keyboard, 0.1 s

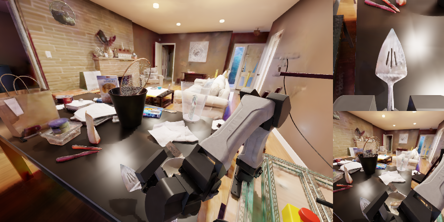R -36 414 232, -67 56 49, 57 -4 82, 9. Camera 486, 2 40 91, 100 -4 0

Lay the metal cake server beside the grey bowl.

> d4 f9 s6 q1 x9
